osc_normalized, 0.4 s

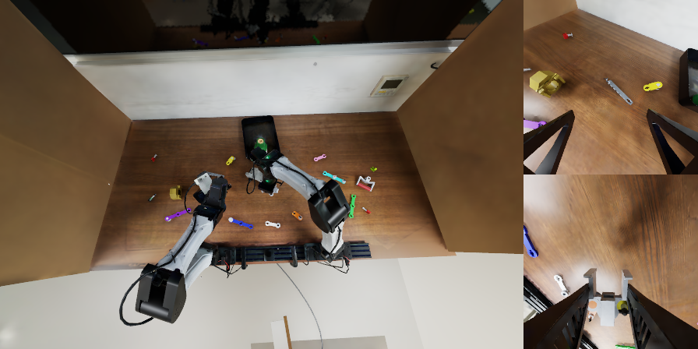R 286 -4 89, -6 2 -100, 92 -39 -6, 46. L 298 256 126, 69 38 -62, 54 -84 8, 96. Camera 28 26 910, 37 0 -93, -4 -100 -1

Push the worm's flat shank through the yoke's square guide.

[0.000, -0.052, 0.014, -0.037, 0.014, -0.056, 0.99, 0.140, -0.023, -0.101, -0.199, 0.235, 0.281, 0.25]
